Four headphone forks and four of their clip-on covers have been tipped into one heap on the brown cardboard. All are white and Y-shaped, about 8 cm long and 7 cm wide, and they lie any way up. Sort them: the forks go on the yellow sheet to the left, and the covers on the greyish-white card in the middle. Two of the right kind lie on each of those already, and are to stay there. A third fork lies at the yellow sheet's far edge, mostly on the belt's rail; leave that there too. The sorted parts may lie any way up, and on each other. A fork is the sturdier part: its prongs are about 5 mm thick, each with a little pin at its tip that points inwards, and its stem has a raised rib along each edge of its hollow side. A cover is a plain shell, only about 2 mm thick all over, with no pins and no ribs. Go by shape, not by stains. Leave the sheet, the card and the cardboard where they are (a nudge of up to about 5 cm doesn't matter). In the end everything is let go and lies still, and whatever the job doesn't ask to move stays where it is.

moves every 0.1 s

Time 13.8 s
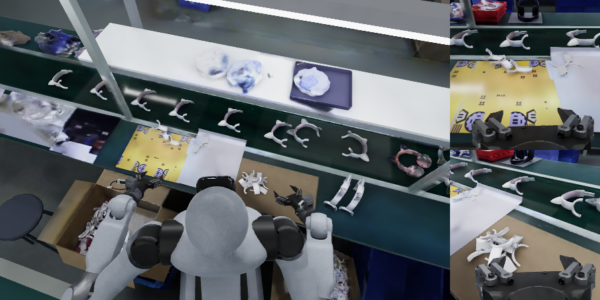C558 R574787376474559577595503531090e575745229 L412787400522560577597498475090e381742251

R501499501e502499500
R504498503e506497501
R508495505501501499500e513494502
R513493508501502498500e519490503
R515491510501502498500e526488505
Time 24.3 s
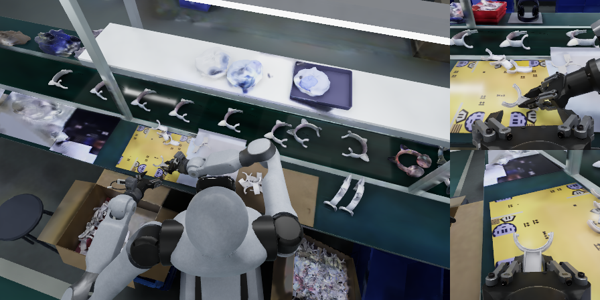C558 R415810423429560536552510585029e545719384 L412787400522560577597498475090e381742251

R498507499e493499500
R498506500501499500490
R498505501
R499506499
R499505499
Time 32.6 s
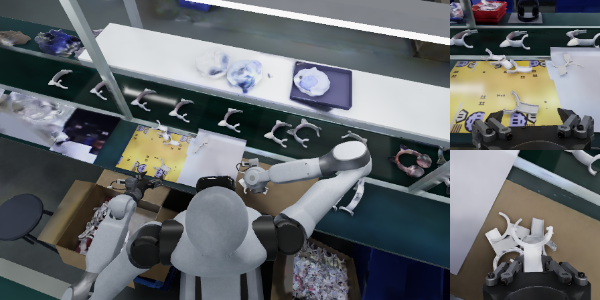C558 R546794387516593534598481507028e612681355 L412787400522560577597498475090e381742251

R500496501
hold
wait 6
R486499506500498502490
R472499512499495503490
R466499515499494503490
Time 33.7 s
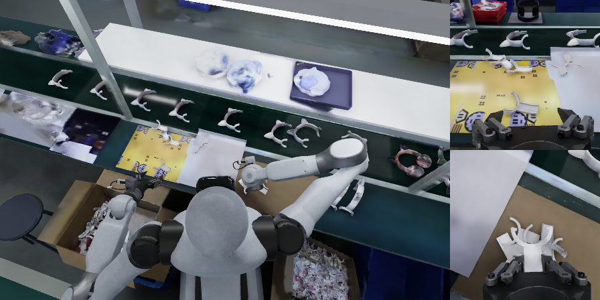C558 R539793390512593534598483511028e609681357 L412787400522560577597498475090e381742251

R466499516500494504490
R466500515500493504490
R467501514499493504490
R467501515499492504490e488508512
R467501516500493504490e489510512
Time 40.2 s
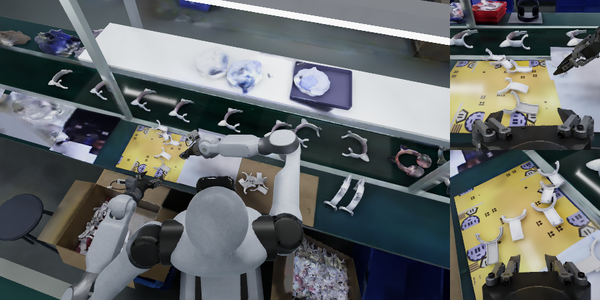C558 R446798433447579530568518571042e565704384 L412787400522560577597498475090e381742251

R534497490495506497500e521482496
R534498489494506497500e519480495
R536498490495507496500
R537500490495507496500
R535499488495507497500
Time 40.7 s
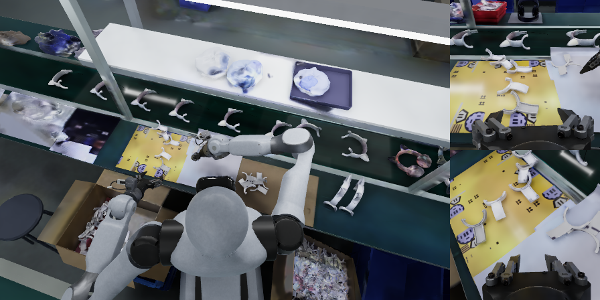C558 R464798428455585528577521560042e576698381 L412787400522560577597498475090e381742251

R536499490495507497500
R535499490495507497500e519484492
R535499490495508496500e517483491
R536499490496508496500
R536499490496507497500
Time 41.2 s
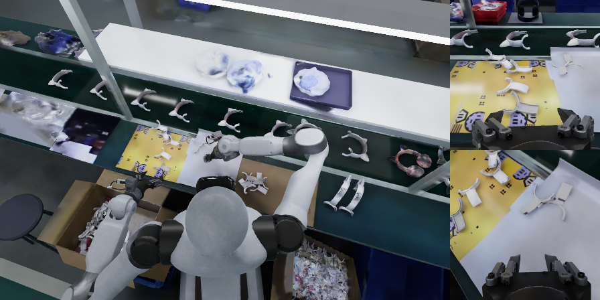C558 R482798422464590525586521546042e587693376 L412787400522560577597498475090e381742251

R536499490496507497500
R536499490496508496500
R535499489496508496500
R535499490496508497500
R536499490497508497500
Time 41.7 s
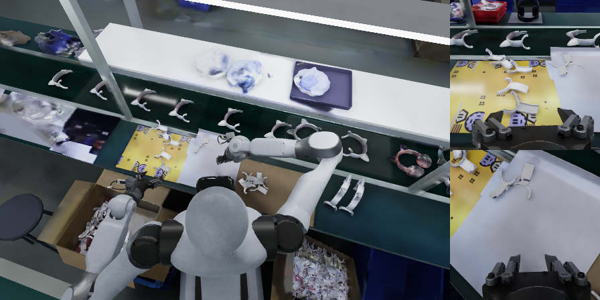C558 R501798417474594523593519532042e597690370 L412787400522560577597498475090e381742251

R536499490497508496500e517491486
R535499489496508496500e516492486
R535499490497508496500
R536500490497509496500
R535499489497509496500
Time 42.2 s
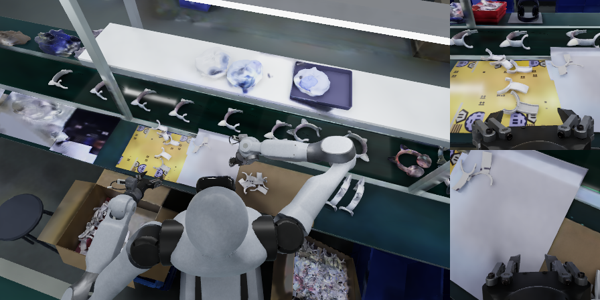C558 R519798412484597520598513516042e605687362 L412787400522560577597498475090e381742251

R535499490498508496500
R535499489498508496500
R535499489497509496500e520505480
R535499490498509497500e520507479
R534500489498508497500
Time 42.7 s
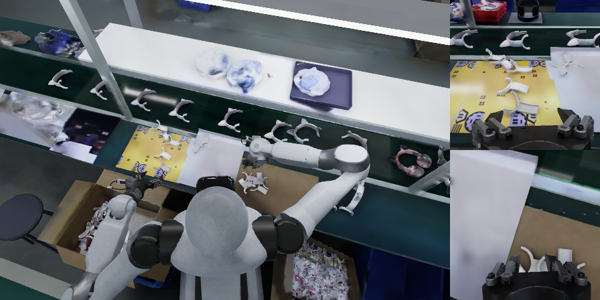C558 R538798407494598518600506500042e614688353 L412787400522560577597498475090e381742251

R532500488498507496500
R520499493499505498500
R515503495499504499500
R516506496499503498500e508510490
R516506496499503498500e509511490
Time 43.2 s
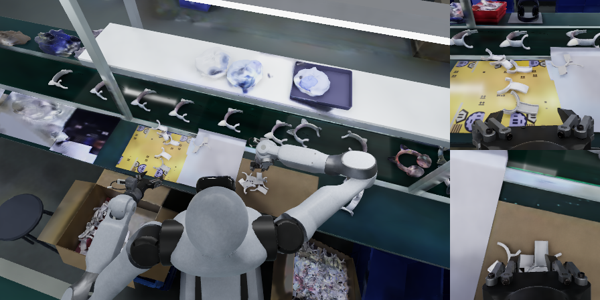C558 R548799404499599516600502492042e619690348 L412787400522560577597498475090e381742251

R512505497
R511504498500502500500
R507503498
R504504498
R502505499
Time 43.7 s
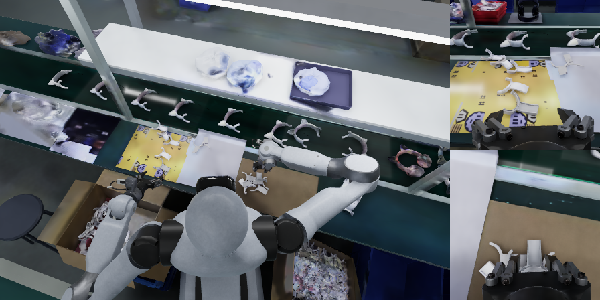C558 R551801403500599516600502490042e621691345 L412787400522560577597498475090e381742251

R503507499
R504507500
R503506500
R503505500
R502503500e501507499
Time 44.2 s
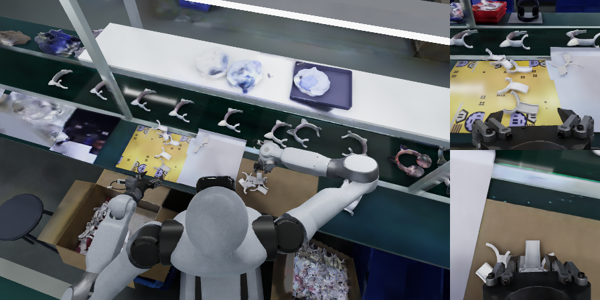C558 R552803403500599516599502490042e621693345 L412787400522560577597498475090e381742251

Re501506499
hold
hold
hold
R502515502
R502529505500501499500
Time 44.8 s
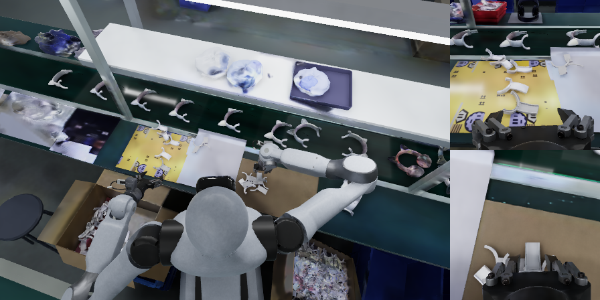C558 R553807405500599517599502490042e620695346 L412787400522560577597498475090e381742251

R502527502
R501516501
R500511501
R500507500
R500504500
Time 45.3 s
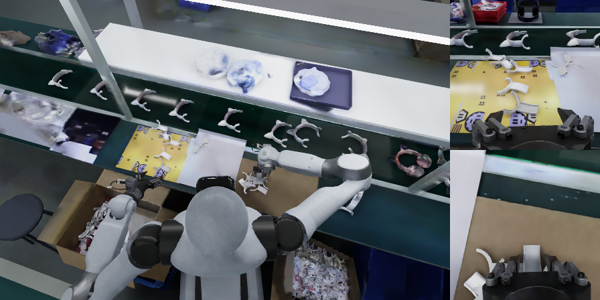C558 R553814405500599516599501489042e618697349 L412787400522560577597498475090e381742251

R500502500500500500475
R499501500500500500475
R499501500500500500483
R499501499500500500490
R500501499500500500490
R500501499500500500490
R500485499
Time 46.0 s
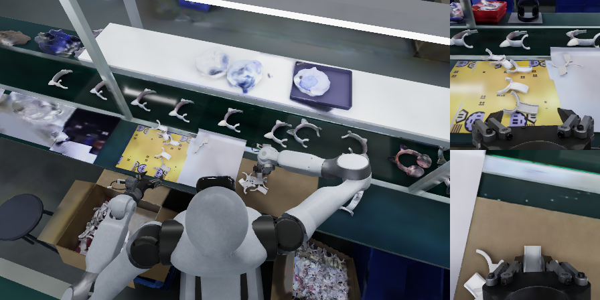C558 R553814405501599516599501489028e619697349 L412787400522560577597498475090e381742251

R500470499
R498466503e507494489
R498471502e506497491
R498485500
R498494501
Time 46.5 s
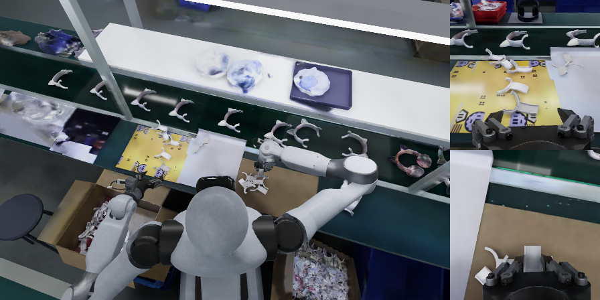C558 R553802405501599516599501489028e620695346 L412787400522560577597498475090e381742251

hold
hold
R485498505501497502490
R471498509502494503490
R465499512502492504490
R465499512502492504490
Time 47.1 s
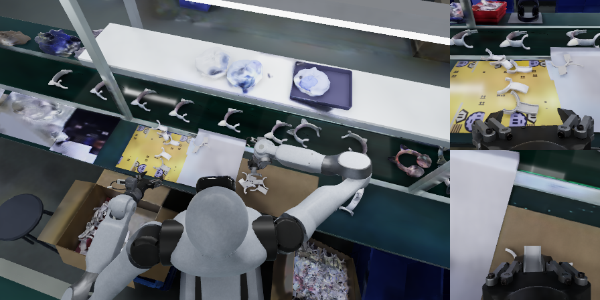C558 R542802409494598518600506498028e617695351 L412787400522560577597498475090e381742251

R466499513502492505490
R466499512503491505490
R468500512503491504490
R465500510503491505490
R466500512503491505490
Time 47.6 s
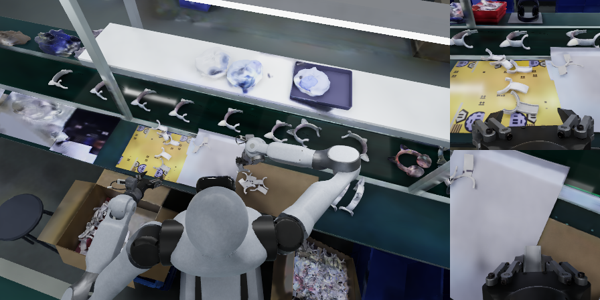C558 R523801415482596521598515515028e610697359 L412787400522560577597498475090e381742251

R466500511503491504490
R466500512504492504490
R466501511504492505490
R466502511504492505490
R466501512504492504490
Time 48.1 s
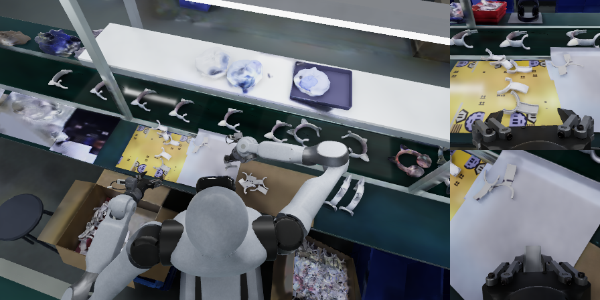C558 R505802421471592525593521531028e603699366 L412787400522560577597498475090e381742251

R466501512505492504490e480496516
R466501512505492504490e479494515
R469501512505492503490
R468501513505492504490
R467502512505492504490
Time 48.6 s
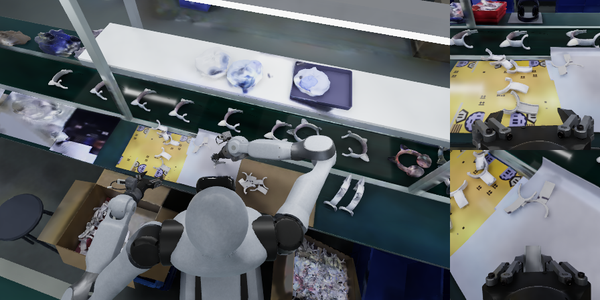C558 R487802427460587528585524547028e593700373 L412787400522560577597498475090e381742251

R466502512506493504490e478499513
R465501512506493504490e476497513
R468501512506492503490
R468500514507493504490
R467502513506493504490
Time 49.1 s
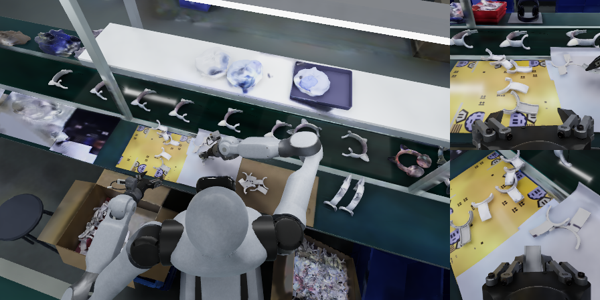C558 R469802433449580531575524562028e582701379 L412787400522560577597498475090e381742251

R466503511506493504490
R467501513507493504490
R467502512507493503490e473501509
R467502513507494503490e472501509
R468501513507494503490
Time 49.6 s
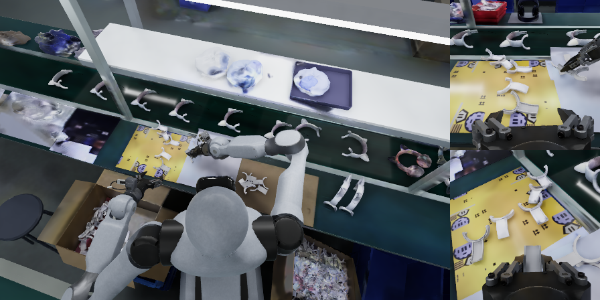C558 R450802439440572533565520574028e569704383 L412787400522560577597498475090e381742251

R468502514507494503490
R467503512508494503490
R467502512508494504490
R470503511507494503490
R483503509504497501490
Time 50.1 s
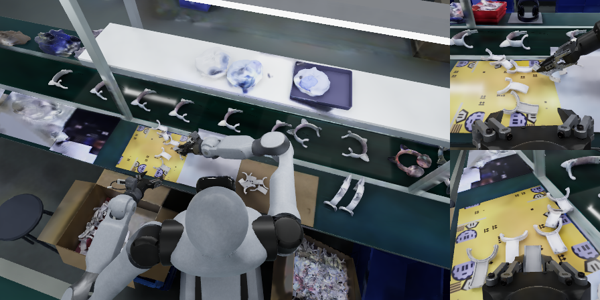C558 R434802445432564535555513583028e557709385 L412787400522560577597498475090e381742251

R486507507503499501490
R485510507504498502490
R485512504503497501490
R490509506502499500490
R491506506502499501490
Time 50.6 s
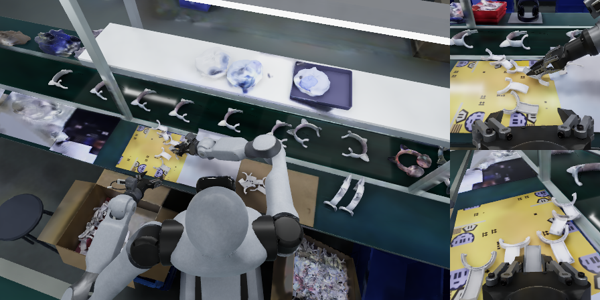C558 R427806447429561536552510585028e550714385 L412787400522560577597498475090e381742251

R492506503
R495506503502500500490
R497505501
R499506500
R500507501
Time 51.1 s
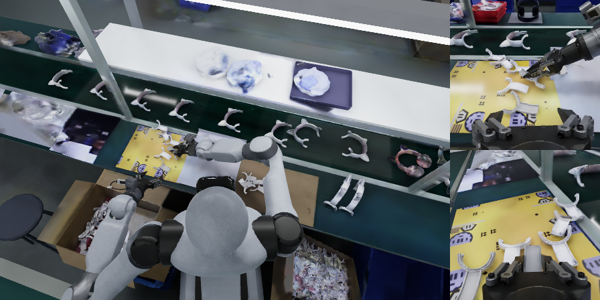C558 R425809448429560537551509585028e547716384 L412787400522560577597498475090e381742251

R499506500
R499505499
R499503500500499500515
R500501500500499500515
R500501500500500500512
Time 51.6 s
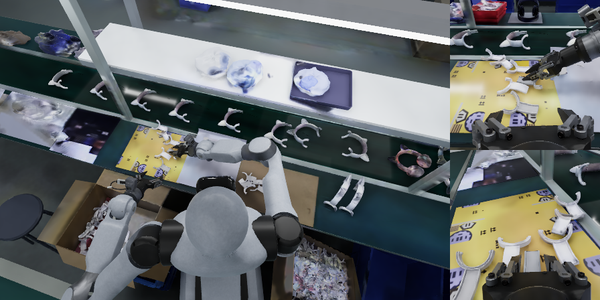C558 R425810448428560536551509586040e546717384 L412787400522560577597498475090e381742251

hold
hold
hold
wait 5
R510483496501499497500
R520465491502497494500
